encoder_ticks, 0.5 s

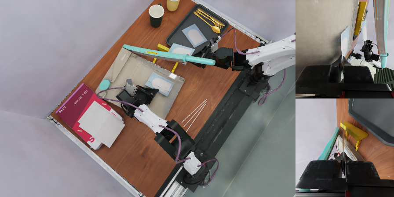R joints 33 81 28 27 25 96, 353 -125 115, 91 8 -41, -40 -13 -91, 2. L joints -6 123 80 -25 57 -27, 393 108 63, 11 -86 -50, 8 -50 86, 1. Camera 268 330 954, 14 -18 -97, -78 -62 0
2419,2972,2369,2352,2332,3142,2,1982,3449,2961,1761,2701,1744,1

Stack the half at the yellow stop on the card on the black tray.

2266,2906,2317,2364,2326,3165,0,1982,3449,2961,1761,2701,1744,0
